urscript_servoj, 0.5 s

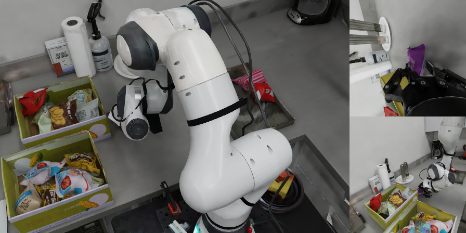R joints 7 49 3 -117 -156 145 80, 600 85 34, 73 -9 -67, -67 10 -74, 55. Camera -301 267 1103, 59 -25 -76, -40 -92 -1
servoj([0.1207, 0.8465, 0.0522, -2.0388, -2.7210, 2.5331, 1.3901])
rq_move(94)

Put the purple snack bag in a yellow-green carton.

servoj([0.1201, 0.8431, 0.0522, -2.0374, -2.7210, 2.5325, 1.3901])
